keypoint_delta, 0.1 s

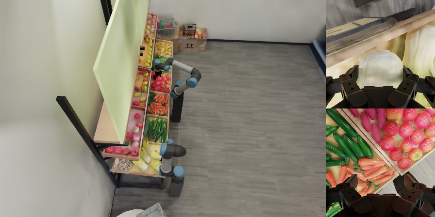R -54 2064 1904, 0 100 1, 70 -1 72, 85. L 9 2400 919, -32 88 -35, -29 -44 -85, 74. Camera 2679, 1 83 57, 100 -1 0

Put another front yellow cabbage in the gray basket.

R500500500 L501498500511519534488483466
